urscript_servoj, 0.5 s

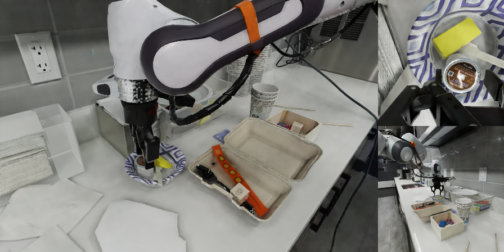R joints -2 50 28 -72 -24 117 -34, 714 221 58, -1 -1 -100, -89 46 0, 58. Camera 405 528 422, 44 -72 -53, -84 -54 4
servoj([-0.0338, 0.8657, 0.4935, -1.2639, -0.4257, 2.0357, -0.5938])
rq_move(86)

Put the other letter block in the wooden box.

servoj([-0.0733, 0.7551, 0.5240, -1.3518, -0.3999, 2.0100, -0.6092])
